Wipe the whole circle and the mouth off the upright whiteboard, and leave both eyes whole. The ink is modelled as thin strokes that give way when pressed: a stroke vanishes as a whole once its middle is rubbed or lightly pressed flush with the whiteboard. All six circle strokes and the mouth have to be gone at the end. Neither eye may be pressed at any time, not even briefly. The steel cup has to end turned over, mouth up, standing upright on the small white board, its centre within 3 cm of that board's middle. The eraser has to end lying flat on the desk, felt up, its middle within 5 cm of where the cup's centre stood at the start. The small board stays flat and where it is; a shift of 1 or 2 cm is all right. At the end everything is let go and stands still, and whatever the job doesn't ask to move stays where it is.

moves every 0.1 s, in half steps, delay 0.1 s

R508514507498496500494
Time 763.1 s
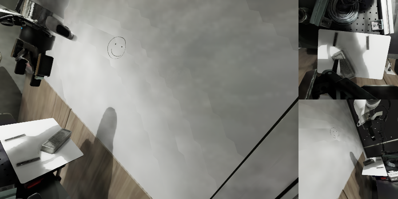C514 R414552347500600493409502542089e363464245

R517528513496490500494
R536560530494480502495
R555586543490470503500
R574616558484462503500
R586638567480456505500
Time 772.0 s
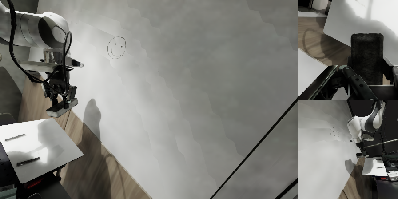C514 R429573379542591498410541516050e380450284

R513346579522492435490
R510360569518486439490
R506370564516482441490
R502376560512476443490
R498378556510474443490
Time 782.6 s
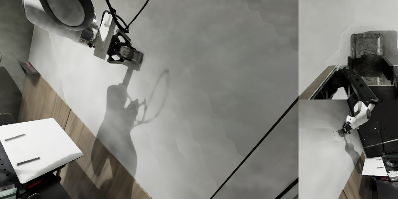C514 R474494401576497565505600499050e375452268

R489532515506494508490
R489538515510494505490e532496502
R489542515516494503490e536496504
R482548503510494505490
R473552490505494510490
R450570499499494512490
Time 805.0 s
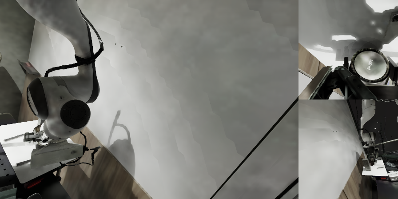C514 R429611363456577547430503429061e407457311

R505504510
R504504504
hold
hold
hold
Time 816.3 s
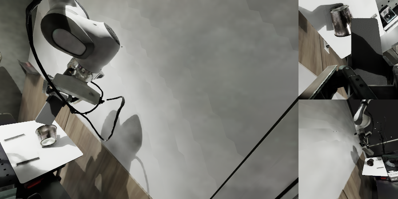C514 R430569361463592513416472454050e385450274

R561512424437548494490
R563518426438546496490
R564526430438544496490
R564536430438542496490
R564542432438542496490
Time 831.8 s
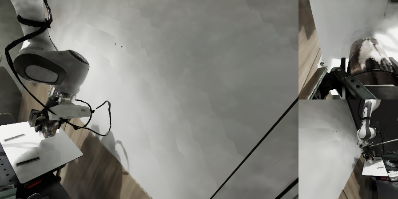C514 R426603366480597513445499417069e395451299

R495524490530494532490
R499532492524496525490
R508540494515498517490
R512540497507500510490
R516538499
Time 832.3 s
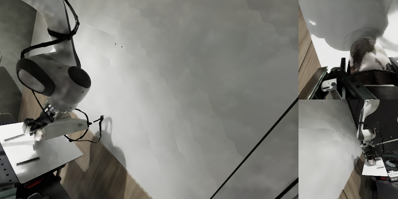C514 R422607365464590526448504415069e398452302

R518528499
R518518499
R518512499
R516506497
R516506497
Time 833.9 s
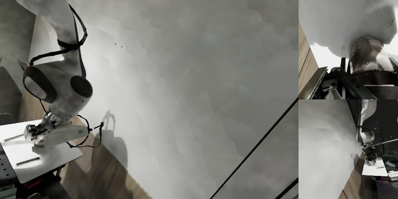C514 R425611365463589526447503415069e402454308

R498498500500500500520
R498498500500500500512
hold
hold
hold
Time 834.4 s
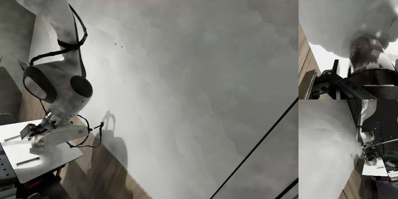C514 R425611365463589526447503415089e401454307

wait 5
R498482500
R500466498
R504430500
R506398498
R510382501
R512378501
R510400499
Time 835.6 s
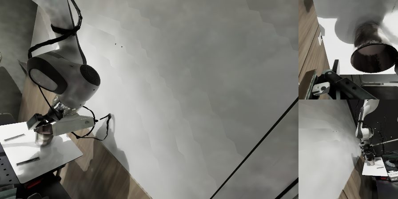C514 R427596368463589526448503414089e397451296

R506424496
R501458490
R499482486
R499498484
R501502484
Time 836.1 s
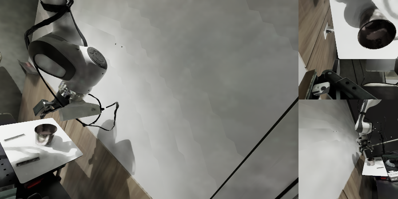C514 R427587369463589528447505415089e391450286

R501502488
R501498492
R502496498
R500496500
hold
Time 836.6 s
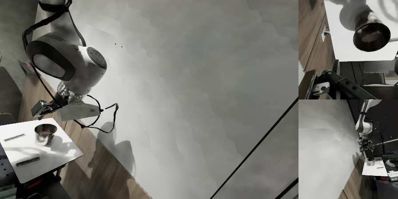C514 R428587367463589526447503416089e391450285

hold
hold
hold
hold
hold
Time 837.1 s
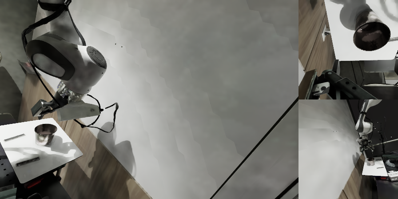C514 R427587367463589527447503416089e391450285

hold
hold
hold
hold
hold
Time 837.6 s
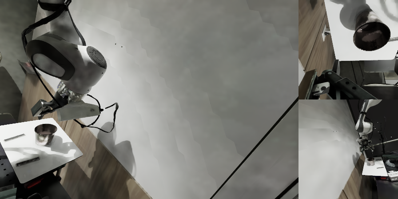C514 R427587367463589527447503416089e391450285

hold
hold
hold
hold
hold
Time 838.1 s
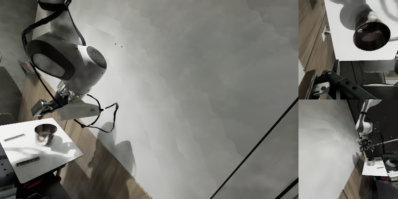C514 R427587367463589527447503416089e391450285

done
